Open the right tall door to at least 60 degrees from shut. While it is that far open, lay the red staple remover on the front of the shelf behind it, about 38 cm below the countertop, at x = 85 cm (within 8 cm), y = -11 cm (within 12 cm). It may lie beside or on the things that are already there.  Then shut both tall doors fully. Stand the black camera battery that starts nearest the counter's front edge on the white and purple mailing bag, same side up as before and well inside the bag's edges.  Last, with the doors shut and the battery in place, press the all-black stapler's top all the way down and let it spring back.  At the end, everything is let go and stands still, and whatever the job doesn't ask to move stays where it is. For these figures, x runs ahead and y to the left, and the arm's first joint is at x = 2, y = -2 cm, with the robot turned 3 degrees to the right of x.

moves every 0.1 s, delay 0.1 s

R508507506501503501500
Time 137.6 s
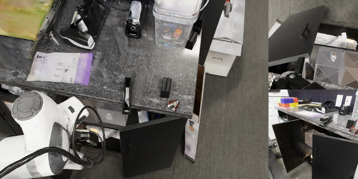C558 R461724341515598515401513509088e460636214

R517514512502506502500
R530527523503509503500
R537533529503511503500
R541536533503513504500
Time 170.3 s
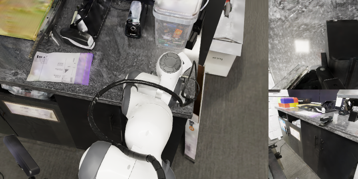C558 R538766429508591541402500518039e501665298

hold
R500498500
R500497501
R500497501
R500498500
R500499500
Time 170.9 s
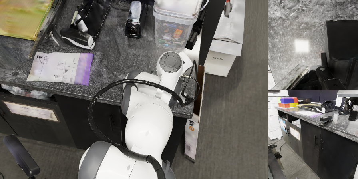C558 R539765429508591542402500518039e500664297

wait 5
R488495503500499500490
R476490506500498500490
R456484510500496500490
R446482512499495500490
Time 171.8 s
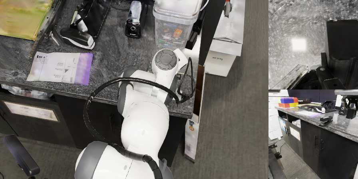C558 R531762431506590542401500515039e498663297

R439485514499494500490
R438489514499494499490
R438496515500495499490
R438499516500495500490
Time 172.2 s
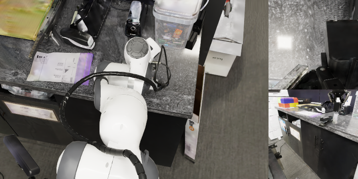C558 R505756436502591542400500506039e489661298

R438502517500494500490
R439504517499494499490
R438507517499495499490
R437508517500495499490
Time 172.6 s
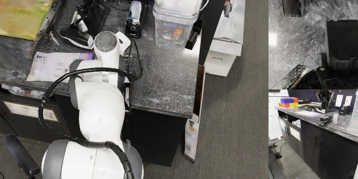C558 R477757442498591542400500496039e481663303

R438510517500494499490
R439513517500494499490
R440513517500494500490
R440512517500494500490
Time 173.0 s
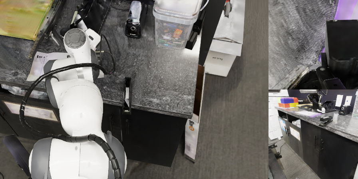C558 R449761448494591542401500487039e471671309

R446512515500495499490
R452511515500496499490
R465517513
R476522512500498499490
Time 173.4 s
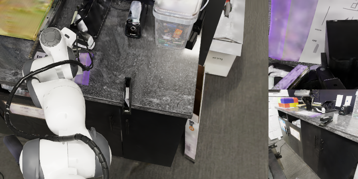C558 R426766453491591541402499479039e462682314

R487523509
R493520507
R498515504
R500512502
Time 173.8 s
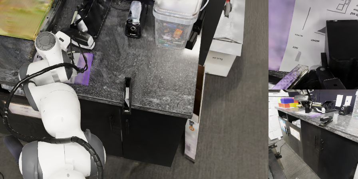C558 R420775456490591541403500477039e458692317

R500506501
R501501501
hold
hold
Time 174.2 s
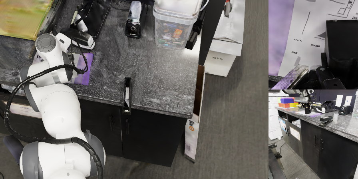C558 R420777456490591541403500477039e458694318

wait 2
R500501500500501500522
R500501500500501500522
R500500500500500500522
R500501500500500500515
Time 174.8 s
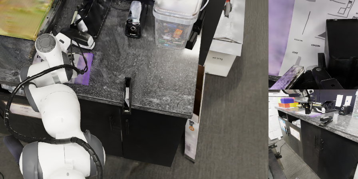C558 R420777456491591541402500478051e458694318

R500501500499500500506
hold
R501490497
R501479492
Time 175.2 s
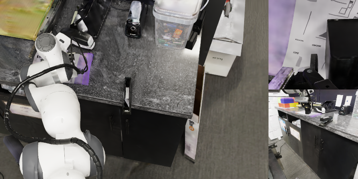C558 R421777456491591541402500478062e458693317

R505465485
R508460480
R525471473499503500500
R540483468498505500500
